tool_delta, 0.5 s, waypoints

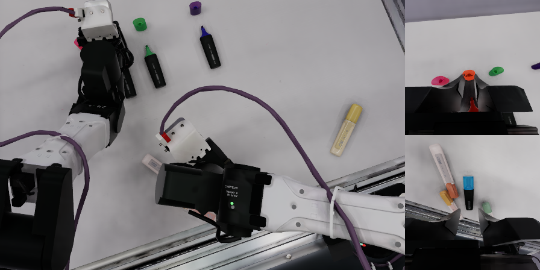R 16 676 -1, -23 94 24, 74 1 67, 50. L -198 713 320, -15 35 92, 98 -3 17, 25. Camera 734, 0 99 14, 100 0 0

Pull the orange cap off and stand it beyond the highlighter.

R503500501500502501500 L500500500500500500483
